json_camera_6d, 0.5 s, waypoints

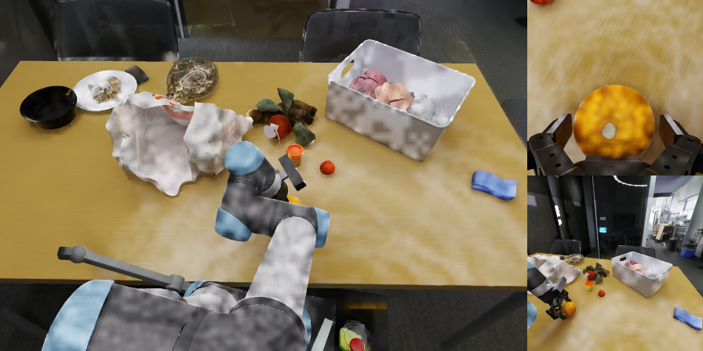R 68 90 970, 39 44 81, 38 72 -58, 85. Camera 852, -1 -62 -78
{"arm": {"position": [0.068, 0.090, 0.970], "rotation": [0.839, -0.532, -0.114, 0.381, 0.723, -0.576], "gripper": 0.085}}

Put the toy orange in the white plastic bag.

{"arm": {"position": [0.069, 0.092, 0.973], "rotation": [0.840, -0.532, -0.110, 0.382, 0.722, -0.576], "gripper": 0.085}}
